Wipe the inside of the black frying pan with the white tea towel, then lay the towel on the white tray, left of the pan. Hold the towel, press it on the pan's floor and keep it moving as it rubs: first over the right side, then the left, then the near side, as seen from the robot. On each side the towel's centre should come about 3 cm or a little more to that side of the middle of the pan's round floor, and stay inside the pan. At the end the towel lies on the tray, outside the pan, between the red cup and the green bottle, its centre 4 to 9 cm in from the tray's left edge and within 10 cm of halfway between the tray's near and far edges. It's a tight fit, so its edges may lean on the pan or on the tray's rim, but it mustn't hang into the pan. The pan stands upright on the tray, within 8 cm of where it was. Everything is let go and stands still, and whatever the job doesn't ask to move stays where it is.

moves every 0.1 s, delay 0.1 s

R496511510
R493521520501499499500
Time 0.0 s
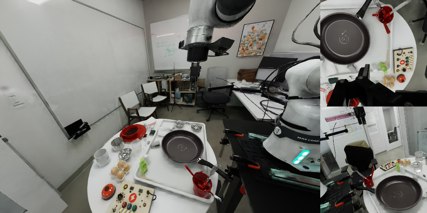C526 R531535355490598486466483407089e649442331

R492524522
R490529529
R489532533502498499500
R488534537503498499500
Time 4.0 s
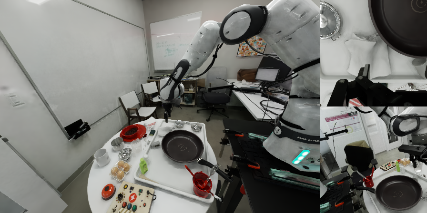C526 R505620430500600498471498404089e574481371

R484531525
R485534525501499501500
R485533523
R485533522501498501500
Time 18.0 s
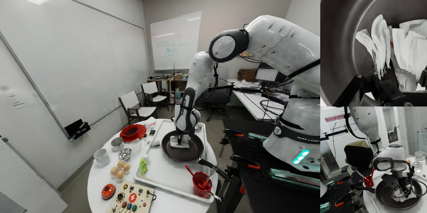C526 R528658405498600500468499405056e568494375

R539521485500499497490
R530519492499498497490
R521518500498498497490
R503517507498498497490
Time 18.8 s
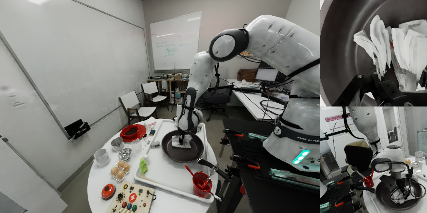C526 R528657405498600499467498406056e569494375

R482520474501497497490
R484521461501498497490
R485521456501499497490
R491521466501499497490
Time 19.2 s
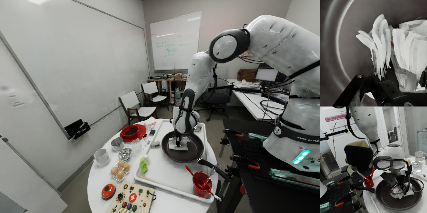C526 R522658396498600498469498405056e566494370

R496520466
R498520465
R505520469
R511520471
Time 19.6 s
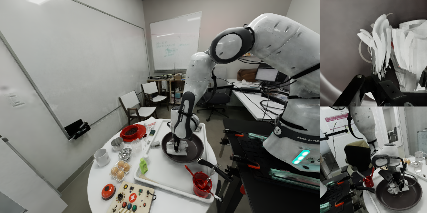C526 R518658388498600499470498405056e563494365

R525519474
R536518477
R540517483500500497490
R541516489499501496490
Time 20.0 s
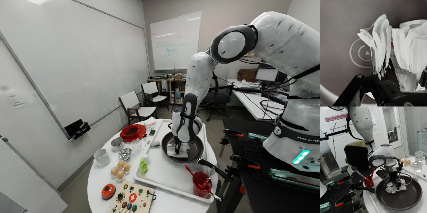C526 R521658384497600501470500405056e563494363

R529515494499501496490
R517514497498501496490
R501514500499500497490
R490514503499500497490
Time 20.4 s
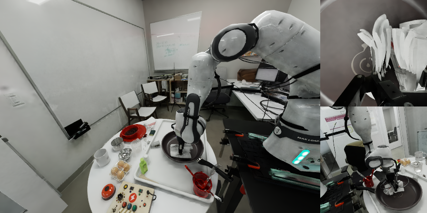C526 R525658383498600501469500405056e563493363

R485515504499500497490
R480514505
R487516500
R497517494
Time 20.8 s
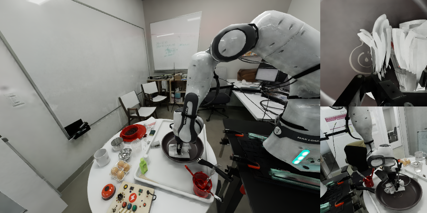C526 R521658383498600499469498405056e563493363

R513519491
R526519490
R531520494
R535519497
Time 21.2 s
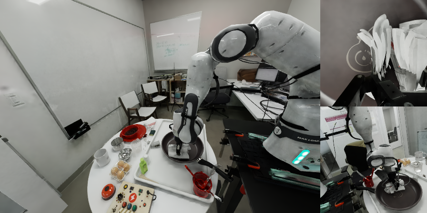C526 R522658382497600500470499405056e563493363

R543518501499500496490
R549517504498500496490
R549516507498499496490
R546516508499498496490
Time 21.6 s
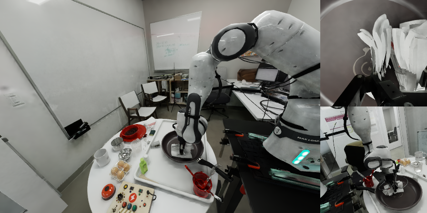C526 R529658384497600500467500406056e564492365

R540515516499497497490
R535514524499497497490
R525514526499496497490
R516513526499497498490
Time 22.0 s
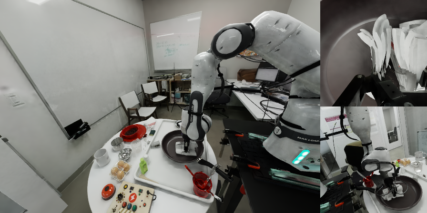C526 R537658390498600500467500406056e567491370

R508513512499496498490
R502513499499496498490
R496514485499496498490
R491515474499496498490
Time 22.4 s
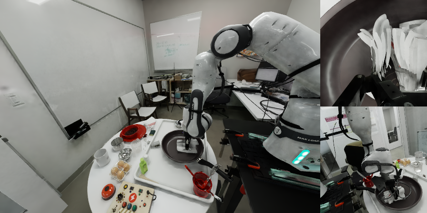C526 R538658393498600500467500406056e568491373

R490516470499497498490
R491517469499498498490
R501517480
R511517491
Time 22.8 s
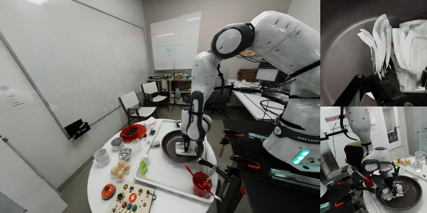C526 R535658386498600500470499405056e567491370

R517517507
R520518516
R521517521
R519517519
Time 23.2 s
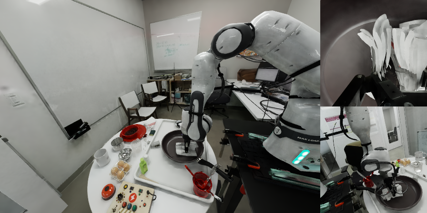C526 R537658388498600500468499405056e567491371

R515516518500498498490
R510515515500497498490
R507515514500497498490
R505515513500497498490
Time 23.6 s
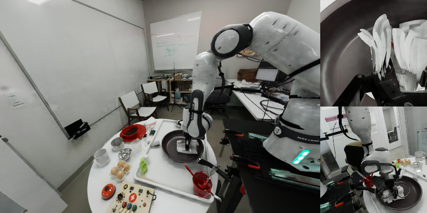C526 R539658392498600500467499406056e569491373

R503515508500496497490
R502516504500496497490
R500517500500496497490
R499518497500496497490
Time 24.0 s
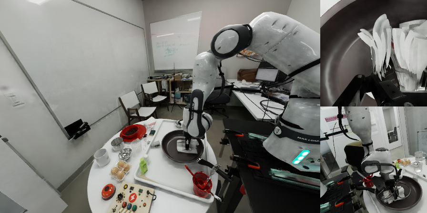C526 R539658392498600500466499406056e569491374

R499518497500496497490
R500518498500496498490
R500519499500497498490
R501520500500497498490
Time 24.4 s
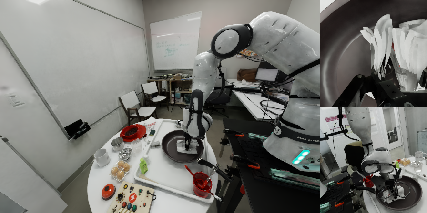C526 R538658392498600500467499406056e569491373

R501521500500497498490
R500500500500500500490
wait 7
R495488499500501500490
R489475499500502500490
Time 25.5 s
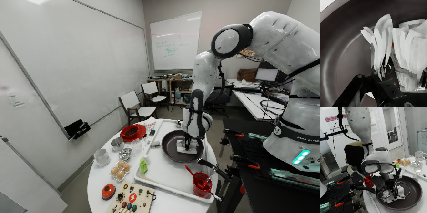C526 R538658392498600500467499406055e569490372

R481455496500503499490
R474440492499503498490
R467436482500504498490
R464437472500504498490
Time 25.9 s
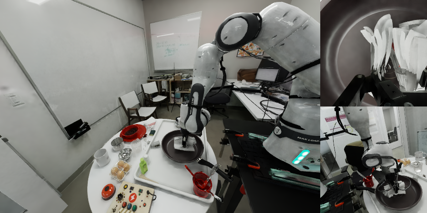C526 R530645391497600500464499407055e571482367

R467455463500504498490
R471472459500504497490
R475486460500504497490
R485495475500504498490
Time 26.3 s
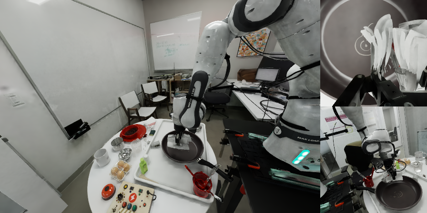C526 R519633378498600500461499408055e572473355

R482499477500504498490
R478500476500504498490
R472500471500504498490
R475501477500503499490
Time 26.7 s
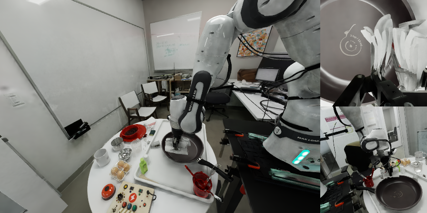C526 R515632370498600500458499409055e571472348

R473503474
R472505473500503498490
R468506469500504498490
R473507477500503498490
